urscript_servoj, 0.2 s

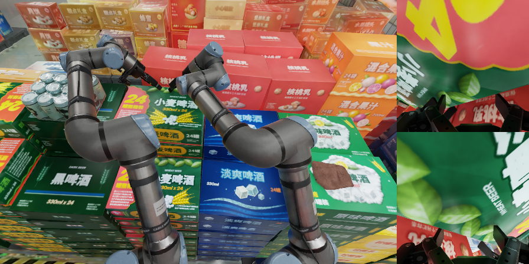R joints -63 -130 -51 -60 117 170, 775 141 1236, 17 60 -78, -73 61 31, 85. L joints -69 -130 -41 -108 52 -105, 783 233 1242, 10 -62 -78, 79 52 -31, 85. Camera -88 29 1857, 67 -1 -74, 1 -100 2
servoj([-1.0947, -2.2734, -0.8879, -1.0525, 2.0439, 2.9666]) # right
rq_move(9) # right
servoj([-1.2021, -2.2726, -0.7113, -1.8921, 0.9091, -1.8316]) # left
rq_move(9) # left

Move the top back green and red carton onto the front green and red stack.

servoj([-1.0863, -2.2395, -0.9431, -1.0231, 2.0397, 2.9752]) # right
servoj([-1.1950, -2.2350, -0.7792, -1.8661, 0.9104, -1.8227]) # left
rq_move(8) # left
